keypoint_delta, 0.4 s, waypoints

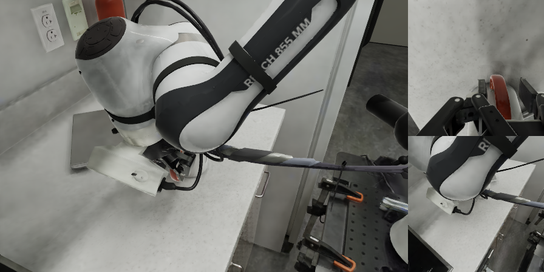R -68 435 442, 15 94 31, -90 0 44, 41. Camera 667, 0 61 79, 100 0 0

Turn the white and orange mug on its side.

R500499500497500502505500498
